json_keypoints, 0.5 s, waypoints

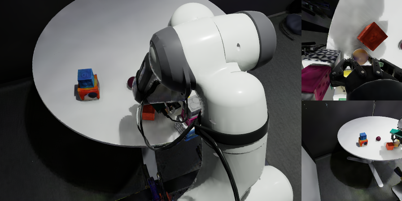R 472 -59 26, 0 1 -100, 97 23 0, 56. Camera -75 213 1025, 50 -19 -84, -35 -94 0
{"arm": {"points": [472.5, -60.1, 145.8, 435.2, -67.7, 25.8, 509.4, -50.0, 25.9]}}

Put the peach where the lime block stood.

{"arm": {"points": [471.5, -59.7, 194.5, 453.6, -62.7, 74.5, 489.1, -54.2, 74.5]}}
